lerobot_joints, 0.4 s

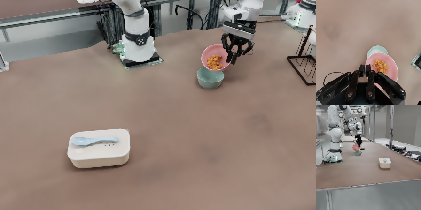R joints 27 3 16 -139 -9 135 100, 347 298 126, -1 -13 -99, -76 -65 10, 3. Camera 1192 -369 791, -69 28 -66, 37 93 0
{"j1.pos": 26.5, "j2.pos": 2.6, "j3.pos": 16.4, "j4.pos": -138.9, "j5.pos": -8.9, "j6.pos": 134.7, "j7.pos": 99.6, "grip.pos": 5}

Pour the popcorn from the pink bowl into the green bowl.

{"j1.pos": 28.4, "j2.pos": 2.4, "j3.pos": 18.7, "j4.pos": -137.9, "j5.pos": -2.2, "j6.pos": 135.5, "j7.pos": 95.1, "grip.pos": 0}
